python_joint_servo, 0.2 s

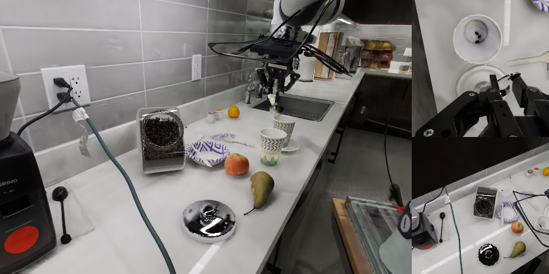R joints -23 -16 -17 -136 -8 124 76, 352 -322 223, 3 -7 -100, 94 -35 5, 24. Camera 363 493 413, 23 -89 -40, -96 -27 3
arm.servo_j([-0.407, -0.276, -0.302, -2.367, -0.144, 2.167, 1.319])
arm.gripper.move(0.024)

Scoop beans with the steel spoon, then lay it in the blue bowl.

arm.servo_j([-0.465, -0.100, -0.412, -2.172, -0.039, 2.094, 1.248])
arm.gripper.move(0.000)
